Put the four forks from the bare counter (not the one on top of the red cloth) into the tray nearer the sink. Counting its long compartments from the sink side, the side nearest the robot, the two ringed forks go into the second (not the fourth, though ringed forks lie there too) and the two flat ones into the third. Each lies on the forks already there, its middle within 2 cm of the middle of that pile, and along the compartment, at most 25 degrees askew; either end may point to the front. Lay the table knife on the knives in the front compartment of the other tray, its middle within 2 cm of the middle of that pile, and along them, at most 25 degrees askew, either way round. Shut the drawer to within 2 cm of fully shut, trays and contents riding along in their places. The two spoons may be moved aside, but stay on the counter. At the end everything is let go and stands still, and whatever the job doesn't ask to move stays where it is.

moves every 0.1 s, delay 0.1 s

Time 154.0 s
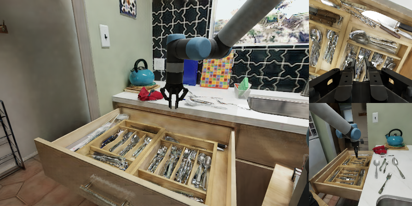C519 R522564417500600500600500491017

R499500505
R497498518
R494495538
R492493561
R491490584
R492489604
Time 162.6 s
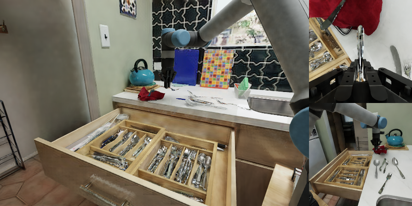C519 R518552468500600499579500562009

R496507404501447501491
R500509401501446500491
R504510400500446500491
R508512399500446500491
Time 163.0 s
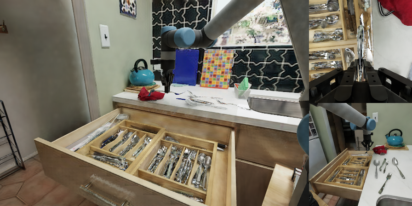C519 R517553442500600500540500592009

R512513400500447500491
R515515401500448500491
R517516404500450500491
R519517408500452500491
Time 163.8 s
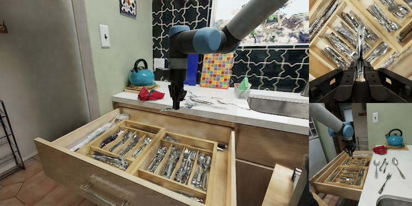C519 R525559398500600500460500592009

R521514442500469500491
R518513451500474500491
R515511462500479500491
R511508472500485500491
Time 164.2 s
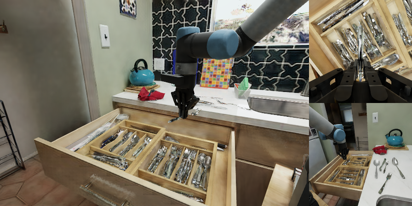C519 R529562384500600500439500579009

R507506482500491500491
R504504490500495500491
R503503495
R502502497
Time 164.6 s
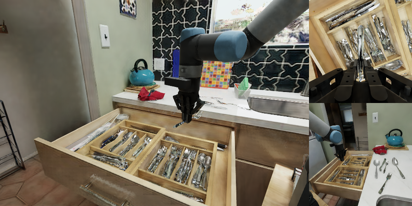C519 R531563380500600499433501574009

R501502498
R501502499
hold
hold
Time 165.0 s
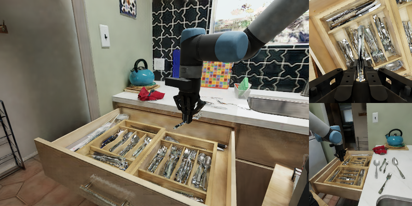C519 R531564380500600500433500574009

hold
hold
hold
hold
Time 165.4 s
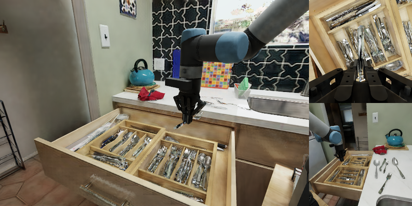C519 R531564380500600500433500574009

R499505502500498500491
R496520505500494500491
R493542510500488500491
R492567512500481500491
R493589512500475500491
R496605508500471500491
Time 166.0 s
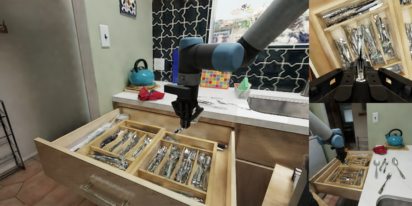C519 R530572382500600500426500568009

R501611502500469500491
R505608496500469500491
R509594491500473500491
R509573490500479500491
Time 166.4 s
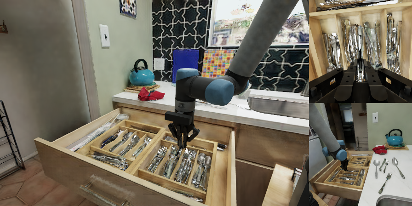C519 R529600383500600500410500545009

R508548492500486500491
R505528494500492500491
R503515497499496500491
R502507498
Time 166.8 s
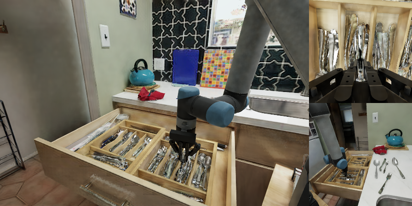C519 R531612381500600500406500534009

R501504499
R501502500
hold
hold
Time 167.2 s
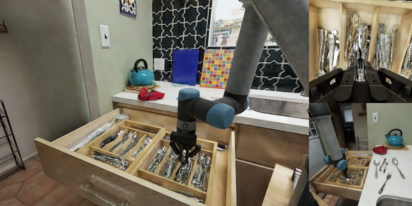C519 R531612381500600500406500533009

hold
hold
R499500500500500500514
R499499500500500500511
R499499500500500500511
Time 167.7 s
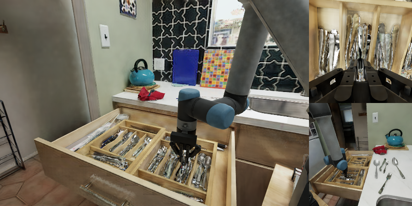C519 R531613381500600499406500533009

R500500500500500500511
R500500500500500500511
hold
hold
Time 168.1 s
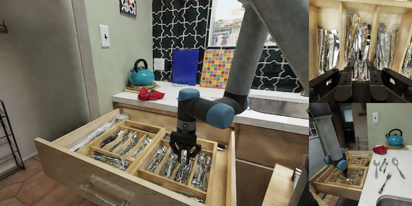C519 R531613381500600499406500533020

hold
R501494503500502500500
R505480513500509500500
R511458526500520500500
R520434538501531500500
R531411546501541500500
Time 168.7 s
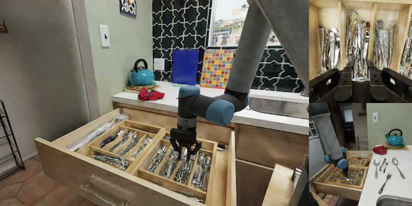C519 R533607384500600499409500542020

R542396546501548500500
R550389540500552500500
R541413528500540500500
R542418519500538500500
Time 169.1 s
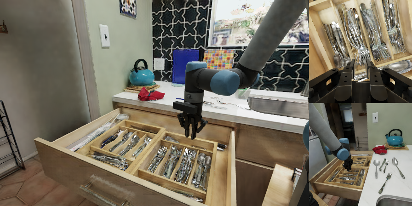C519 R542583395500600500432500574020

R539429512500533500500
R533443507500527500500
R524459504500519500500
R515475502500512500500
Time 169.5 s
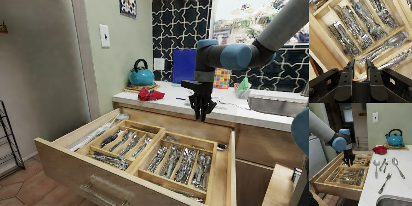C519 R550569398500600499451500587020

R508486501501507500500
R504493501501503500500
R502496501
R501498501
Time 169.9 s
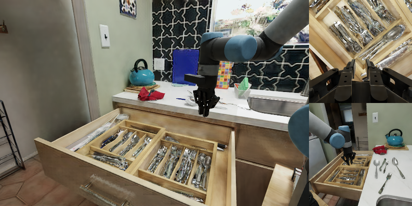C519 R552564398500600500458500591020

hold
hold
R505499507500504500500
R517496527500515500500
R537492554499531500500
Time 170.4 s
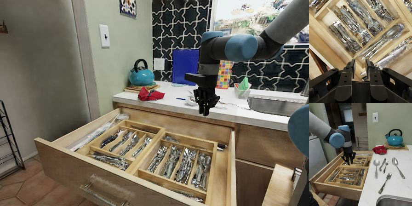C519 R553564399500600500459499591020

R564488584499548500500
R593485606499564500500
R581488588499553500500
R601486592500560500500
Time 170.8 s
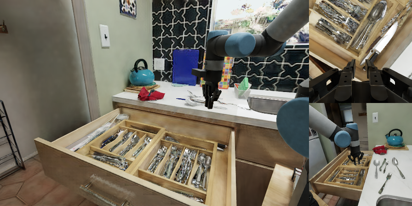C519 R568560419500600500500500600020

R577491565500544500500
R597489568500550500500
R610489565500554500500
R591492551499543500500
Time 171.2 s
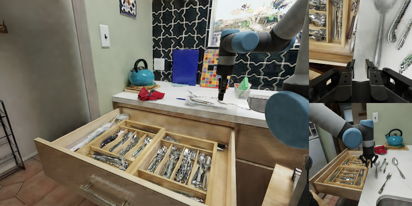C519 R590557437500600501540500592020

R592492545499542500500
R574495532499533500500
R553497522500523500500
R534499513500514500500
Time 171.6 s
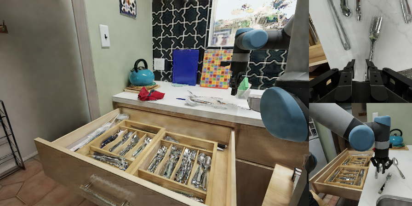C519 R611555447500600500568500573020

R518501507500507500500
R508502504500503500500
R503502502
R501502502
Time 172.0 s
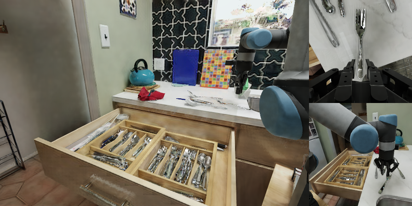C519 R615554448500600501572499569020

R501502502
R500501501
hold
hold
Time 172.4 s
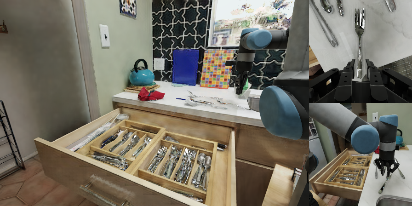C519 R615555448500600500573500569020

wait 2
R499518502
R499551502
R498568500
R498561499
R497545497
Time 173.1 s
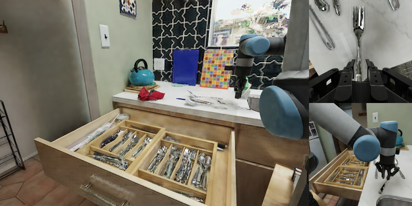C519 R615563449500600501573499569020

R498526497
R498514497
R498507497
R498504498
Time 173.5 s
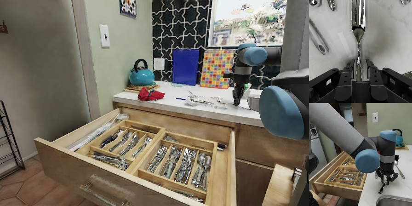C519 R615572449500600501573499569020

R498502498
R499501498
hold
hold
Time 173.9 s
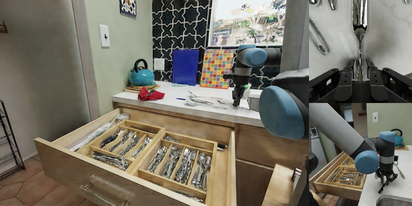C519 R615572449500600500573500569020

hold
hold
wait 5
R500499501500501500480
R500499501500501500480
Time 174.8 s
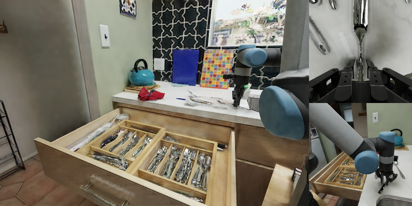C519 R615572448500600500573500569020

R500499501500501500480
hold
R500500500500500500486
R500500500500500500492
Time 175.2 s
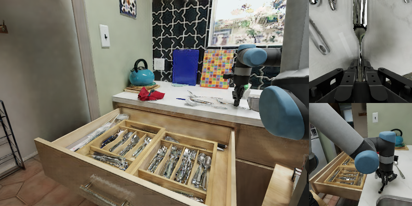C519 R615572449500600500573500568008

R500500500500500500492
R500482501500500500492
R500449501
R500431500
R500439500
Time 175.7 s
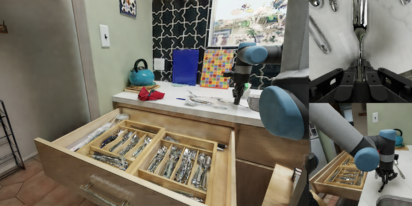C519 R615566449500600500573500568008

R500456499
R500475499
R500487499
R500494499
